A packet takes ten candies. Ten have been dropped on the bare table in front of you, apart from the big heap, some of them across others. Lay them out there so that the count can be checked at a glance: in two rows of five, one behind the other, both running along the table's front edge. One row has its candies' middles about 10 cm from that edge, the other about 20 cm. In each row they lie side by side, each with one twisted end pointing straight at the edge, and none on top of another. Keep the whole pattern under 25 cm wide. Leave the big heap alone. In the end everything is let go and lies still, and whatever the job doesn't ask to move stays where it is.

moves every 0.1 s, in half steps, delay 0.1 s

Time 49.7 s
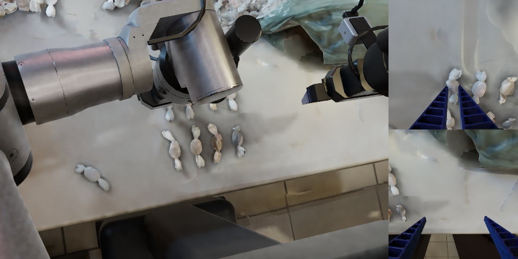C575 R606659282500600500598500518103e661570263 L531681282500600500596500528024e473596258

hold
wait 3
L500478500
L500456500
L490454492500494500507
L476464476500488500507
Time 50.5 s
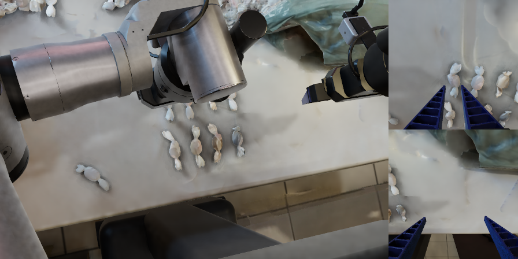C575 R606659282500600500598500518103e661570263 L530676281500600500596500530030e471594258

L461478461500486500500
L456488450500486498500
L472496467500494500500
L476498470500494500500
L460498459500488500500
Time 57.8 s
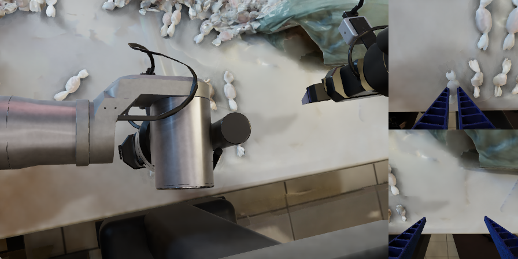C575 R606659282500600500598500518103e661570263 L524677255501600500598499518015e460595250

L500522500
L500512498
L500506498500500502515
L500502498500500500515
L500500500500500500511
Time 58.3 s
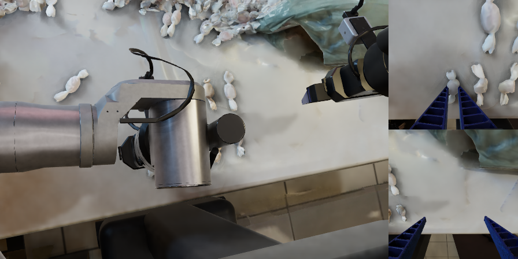C575 R606659282500600500598500518103e661570263 L524681255500600500598500518023e461597250

hold
hold
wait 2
L500478500
L500456500
L488456516502510500508
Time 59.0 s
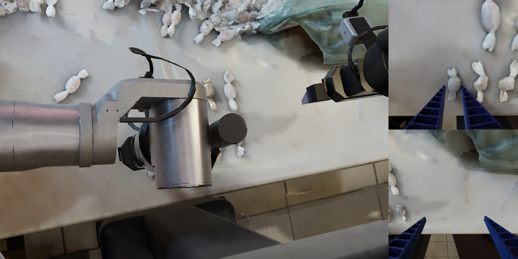C575 R606659282500600500598500518103e661570263 L524679254500600499598500518028e460596250

L476464527502518500508
L459478540502518500500
L453488547502518498500
L446496550500516500500
L446498550500516500500
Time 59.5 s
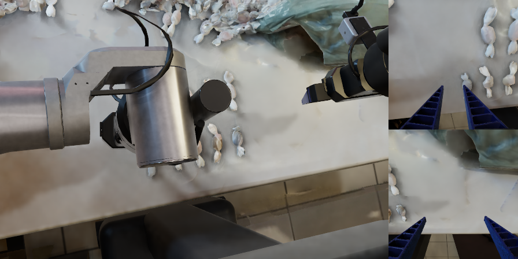C575 R606659282500600500598500518103e661570263 L515672263500600500600500501036e454587250

L446498552502516500500e475484484
L446498550502516500500e479486485
L452500541500516500500
L459500538500516500500
L465500538500516500500
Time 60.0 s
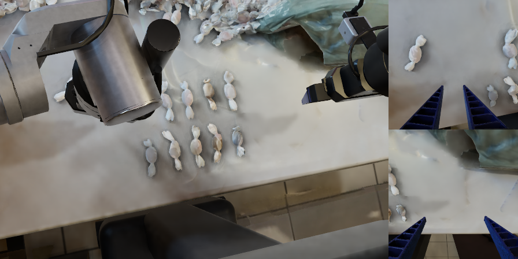C575 R606659282500600500598500518103e661570263 L502672274500600500599500483036e449582247

L466500534500518500500
L469498530502518500500
L470498526502516500500
L475500521500518500500
L479500520500518500500
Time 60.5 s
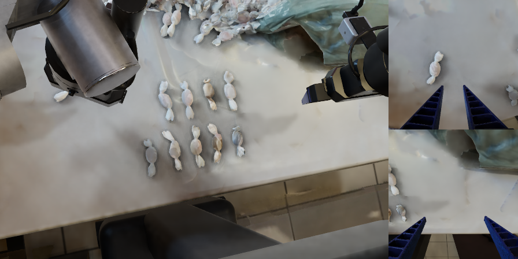C575 R606659282500600500598500518103e661570263 L494672281500600500594500465036e447579247

L482500517500516500500
L483500515500516500500
L485500511500518500500
L487500512500518500500
L490500506500510500500
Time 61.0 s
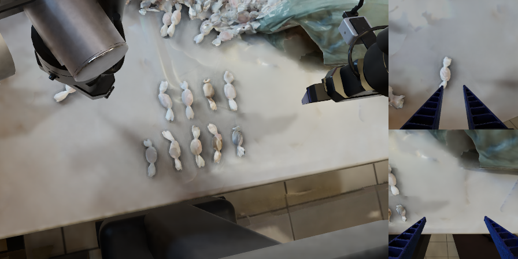C575 R606659282500600500598500518103e661570263 L490672285500600500586500449036e447578247

L492500507502510500500
L490500508500516500500
L490500510500518500500
L490500510500518500500
L493500505500510500500
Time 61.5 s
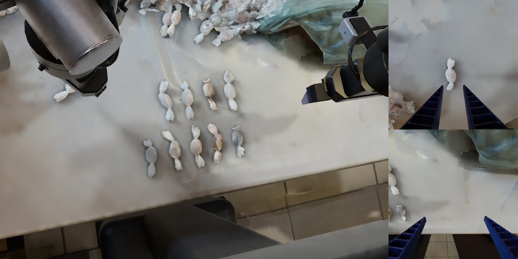C575 R606659282500600500598500518103e661570263 L488672287500600500578500437036e447577247

L496500501
hold
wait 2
L498522500
L496546499502498500500
L495548495
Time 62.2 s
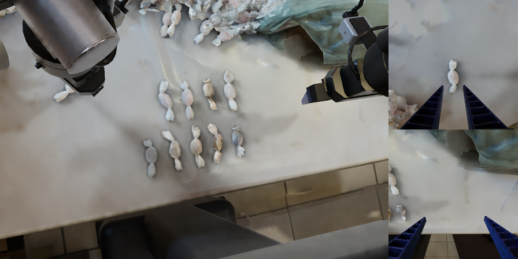C575 R606659282500600500598500518103e661570263 L487675288500600501576500435036e447578247

L497536495
L500522500
L498514498
L498506500498500500471
L500504500498500500471
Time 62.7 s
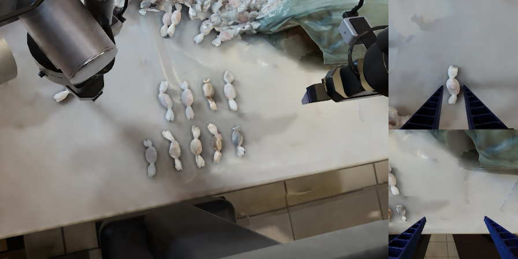C575 R606659282500600500598500518103e661570263 L487681287500600501577500436029e449582247

L500502500500500500484
L500502500500500500493
L500502500500500500493
L500502500500500500493
L500480500
L500456500
L518450500502490500490
